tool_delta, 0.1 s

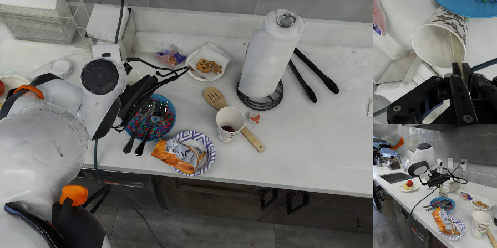R -219 724 514, -14 83 55, -65 34 -68, 9. Camera 873, -1 89 46, 100 1 0

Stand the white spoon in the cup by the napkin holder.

R500500500500500500515
